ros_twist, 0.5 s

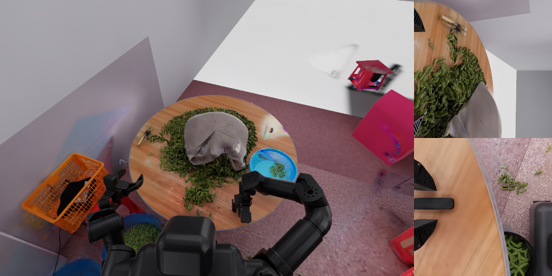R 363 -229 11, 0 0 -100, 0 100 0, 37. L 475 332 228, 93 -25 -25, -26 -96 -1, 94. Camera -78 -67 1147, 65 2 -76, 2 -100 -1

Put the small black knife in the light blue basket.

right_twist: {linear: {x: -0.001, y: -0.002, z: 0.006}, angular: {x: 0.00, y: 0.00, z: 0.00}}
right_gripper: {position: 0.004}
left_twist: {linear: {x: 0.000, y: 0.000, z: 0.000}, angular: {x: 0.00, y: 0.00, z: 0.00}}
left_gripper: {position: 0.094}
